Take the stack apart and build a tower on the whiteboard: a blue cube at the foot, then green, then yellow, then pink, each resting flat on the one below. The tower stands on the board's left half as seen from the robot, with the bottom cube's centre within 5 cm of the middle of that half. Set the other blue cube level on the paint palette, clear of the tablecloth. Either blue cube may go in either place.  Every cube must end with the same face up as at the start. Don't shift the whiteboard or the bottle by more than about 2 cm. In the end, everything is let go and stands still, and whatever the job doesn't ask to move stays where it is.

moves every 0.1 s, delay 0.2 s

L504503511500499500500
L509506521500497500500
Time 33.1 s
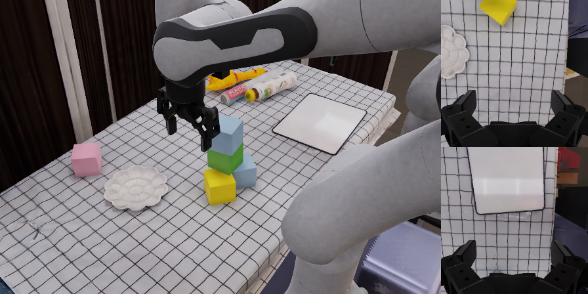C538 R567639522502600499578498437085e657552447 L484635426499600500578500438085e577552351

L513510532500496500500
L512511533500496500500
L511510533500496500500
L512509533500496499500
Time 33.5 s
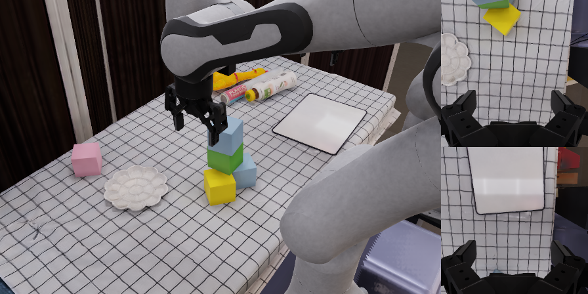C538 R567639522502600499578498437085e657552447 L488638436499600500581501441085e574550354

L512509534500497499500
L512509533500497500500
L512510533500496500500
L513510533500496500500
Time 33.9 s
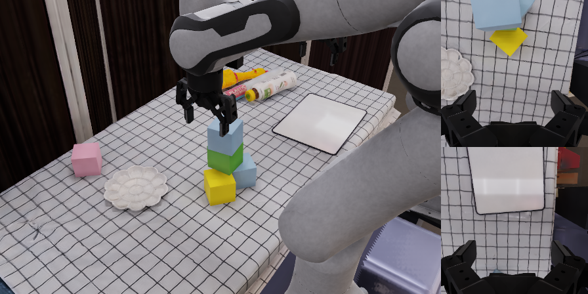C538 R567639522502600499578498437085e657552447 L493642449500600500584500445085e569547360

L511510533500496500500
L511510533500496500500
L507507520
L506507517500498500500
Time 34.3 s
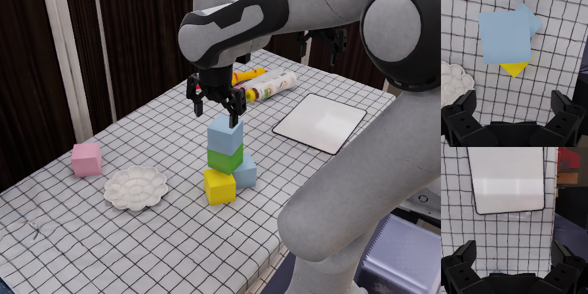C538 R567639522502600499578498437085e657552447 L498646462499600500587500450085e564545367

L505507516500498500500
L508509520500498500500
L506509516500498499500
L502507510501498500500
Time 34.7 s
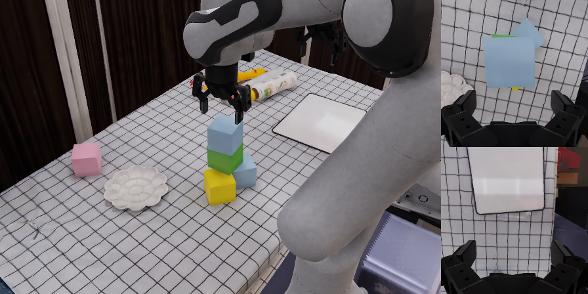C538 R567639522502600499578498437085e657552447 L501649469500600499588500452085e560545372

L502506509500498500500
L503506509
L501504506
L500504504
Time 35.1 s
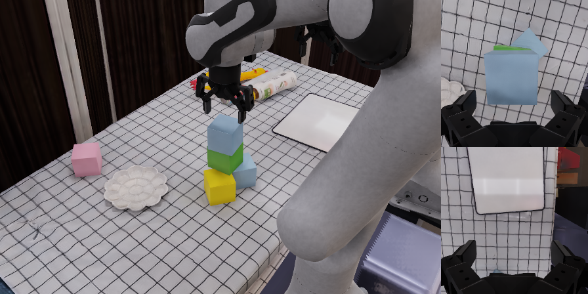C538 R567639522502600499578498437085e657552447 L503652472500600500589500454085e558544375

L500506502
L501508503
L500508503
L500504503
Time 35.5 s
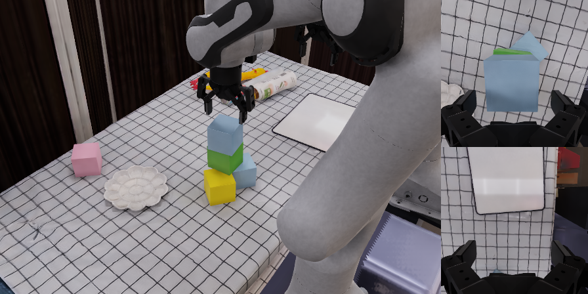C538 R567639522502600499578498437085e657552447 L503654473500600499589500454085e557544377

L500501502
L500500501
hold
hold
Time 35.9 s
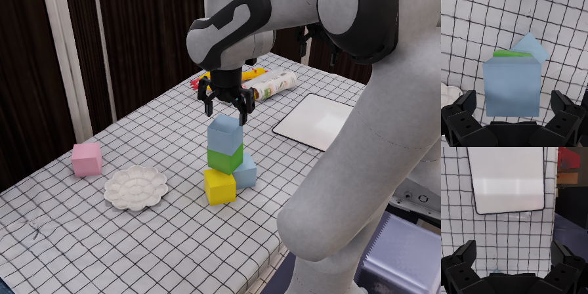C538 R567639522502600499578498437085e657552447 L503655474500600500589500454085e555544378

hold
L499510501
L499519501
L499524501
L499521500
L499514500
L499513500
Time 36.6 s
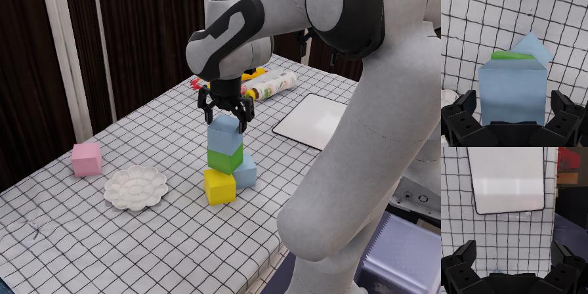C538 R567639522502600499578498437085e657552447 L503663474500600499589500454085e552544381

L499508500501500500460
L499504500501500500460
L500501499500500500460
L501500499500500500460
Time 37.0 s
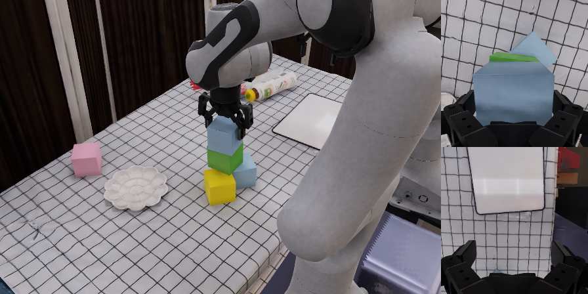C538 R567639522502600499578498437085e657552447 L503666474500600500589500454072e551545383

L500488499500500500460
L500476500500500500460
L500479499500500500460
L501492499
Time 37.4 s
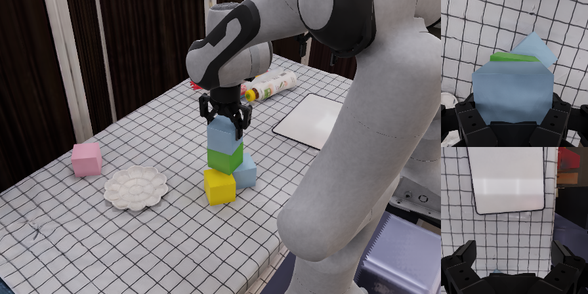C538 R567639522502600499578498437085e657552447 L502662475499600500589501454065e552544382

L501504499
hold
hold
hold
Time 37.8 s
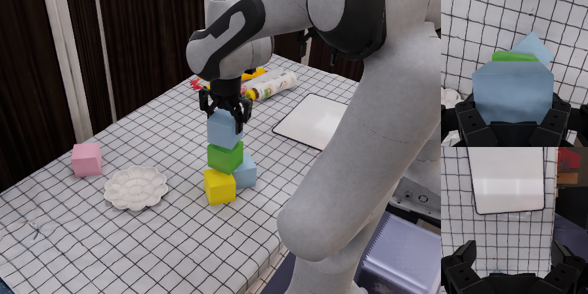C538 R567639522502600499578498437085e657552447 L503661474499600500589501454065e553544380

hold
hold
hold
hold
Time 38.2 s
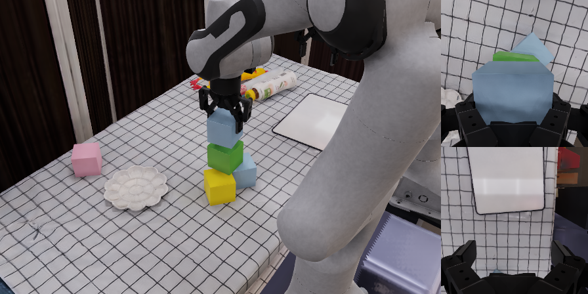C538 R567639522502600499578498437085e658552447 L503660474500600500589500454065e554544380

hold
R509499504 L507497505
R518498507501500501500 L514495511
R527497510 L523496519500501500490
R527498510502500502500 L526500523
R527498511 L526505524499501499490
R527498511 L525507525500501500490
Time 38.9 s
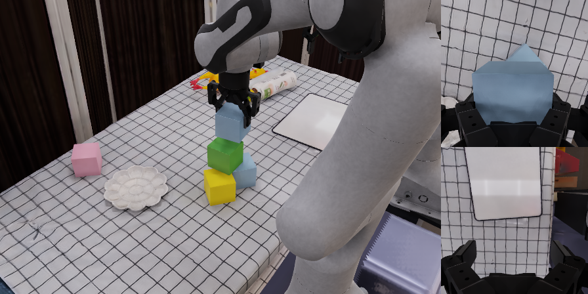C538 R576638525500600500578500437085e661555443 L511659480500600500588501453065e554544382

R528498511 L524506524500501500490
R528498511 L526505524500501501490
R528498511 L526505525500501500490
R528497510 L525506525500501501490
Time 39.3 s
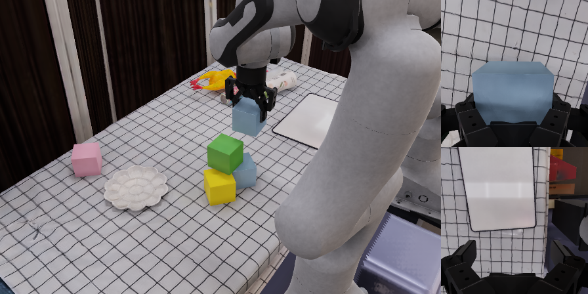C538 R587637530500600500578501437085e664558439 L522661490500600500587500451065e551545387

R528497510 L525508524500501500490
R528498511 L525509524500501500490
R528498511 L525510525500501500490
R528498511 L524511524
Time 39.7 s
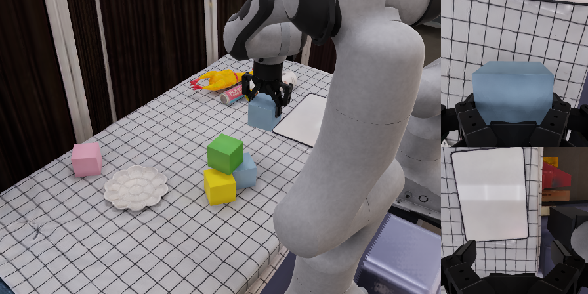C538 R598636534499600500578501437085e665560435 L533664499500600500586500450065e548547394

R528497511 L525514524500501501490
R528497511 L525515524
R527497511 L524516523500501500490
R528496511 L522517523500502500490
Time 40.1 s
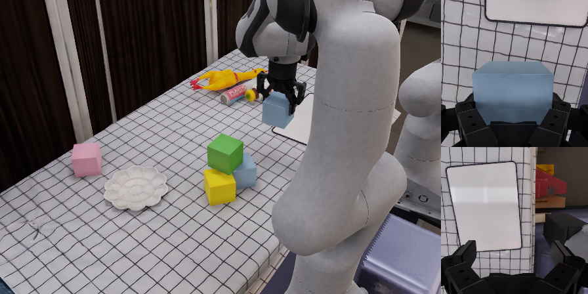C538 R609635539499600501578501437085e666562433 L544669508500600500585500448065e544550403

R528496511 L522518523
R528497510 L523519523
R528498510 L523519522500501500490
R528497511 L521519522
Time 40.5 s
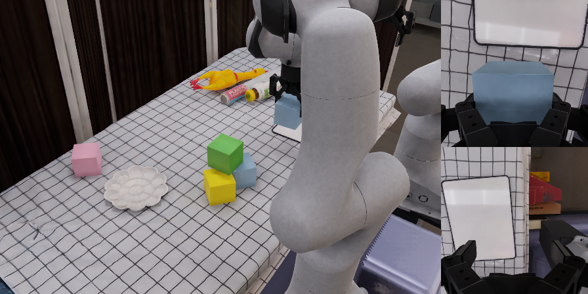C538 R620634543499600501578501437085e665562432 L554676516500600500584500446065e540555414

R528497512 L521519523501501500490
R528497512 L522520523
R527499511 L523520522500501500490
R526500511 L521520522
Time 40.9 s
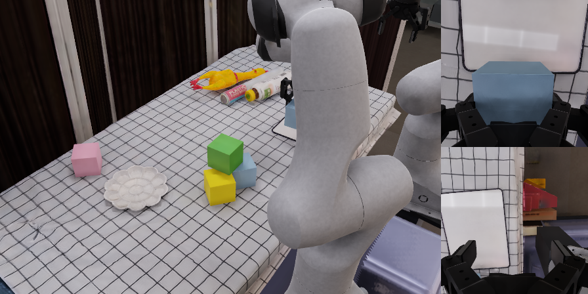C538 R631633547499600501578501437085e665562432 L563684524500600500583500445065e540562424

R516500506 L511512515
R513501506 L509511512500501501490
R512501506 L509511510
R515502507 L513515512
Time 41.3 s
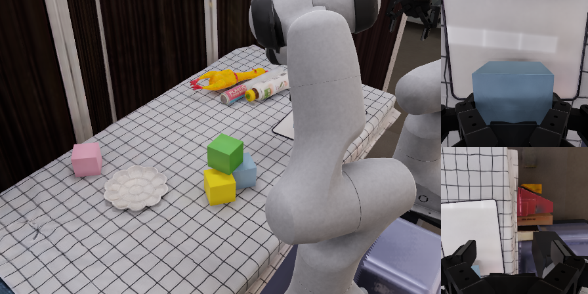C538 R638633550499600501578501437085e664561433 L569689530500600499583500443065e541569432

R512503505 L510515510
R509503504 L504510508501501500490
R508503504 L503508506
R507503504 L504509505
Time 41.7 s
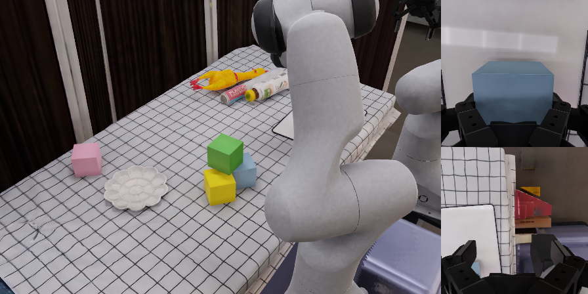C538 R643634552499600500578501437085e664560434 L573695533500600499582500442065e542573436

R504502502 L502506504
R503503502 L500505504
R504504502 L500506502
R505506502 L500509502
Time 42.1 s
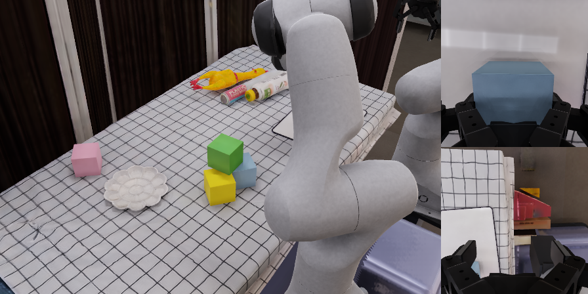C538 R644635553499600500578501437085e664560435 L574697534500600500581500442065e542575437

R504506502 L501509502
R502503501 L500505503
L500502503
L500501502
